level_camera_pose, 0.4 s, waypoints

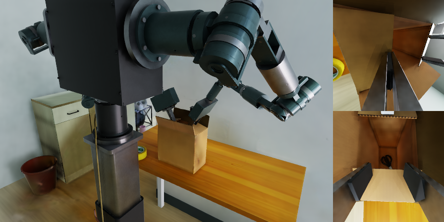R 132 439 1013, -39 87 30, 60 -1 80, 50. L 35 443 1086, 40 86 -31, 69 -51 -52, 0. Base. Camera 685, 0 34 94, 100 0 0
R533610503461587530560499580050 L509611521540586469569449448000 B500500500

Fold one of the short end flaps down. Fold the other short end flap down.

R532612504461587530561500579050 L509613521540587470570450448000 B500500501
